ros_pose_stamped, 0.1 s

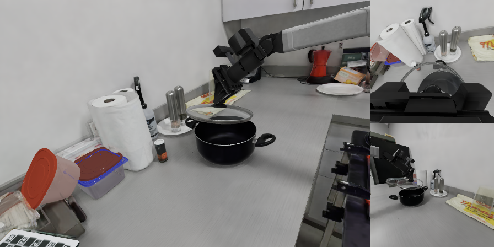R 597 20 231, 78 14 -61, 1 -98 -20, 42. Camera 249 592 483, 61 -65 -44, -77 -63 -13
pose: {position: {x: 0.5973, y: 0.0195, z: 0.2306}, orientation: {x: -0.896, y: 0.038, z: -0.433, w: 0.095}}
gripper: {position: 0.0417}

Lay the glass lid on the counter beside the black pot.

pose: {position: {x: 0.5959, y: 0.0231, z: 0.2268}, orientation: {x: -0.897, y: 0.033, z: -0.430, w: 0.097}}
gripper: {position: 0.0000}
